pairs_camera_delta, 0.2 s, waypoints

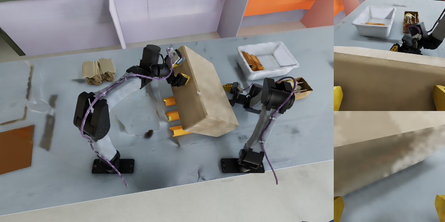R 315 -101 1014, -91 -31 27, 40 -78 48, 93. L 76 -187 804, 89 -10 45, 34 80 -49, 90. Camera 879, -1 -50 -87

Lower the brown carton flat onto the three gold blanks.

R: position x=-6 y=+1 z=+10 rotation rx=+0.6 ry=+0.3 rz=-0.4 grip=+1 | L: position x=+5 y=+16 z=+26 rotation rx=-2.8 ry=-1.7 rz=+2.1 grip=+1
